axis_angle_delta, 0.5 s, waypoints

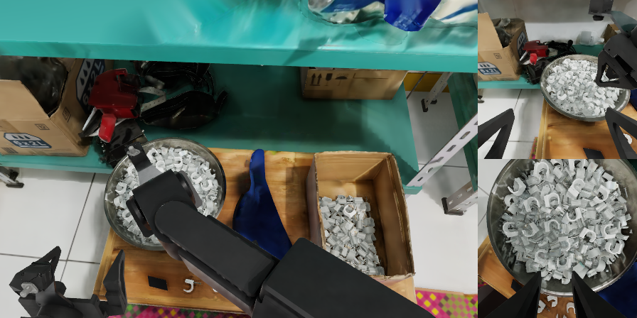R 542 143 116, 25 21 -95, 60 -80 -2, 33. L 437 238 165, 93 2 -38, 2 -100 -1, 99. Camera 340 -21 711, 46 6 -89, 8 -100 -3

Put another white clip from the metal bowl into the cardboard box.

right position: 0.5 -1.0 -5.8; rotation: -0.81 0.25 -0.53 1.6; gripper: 3.4
left position: 0.0 0.0 0.0
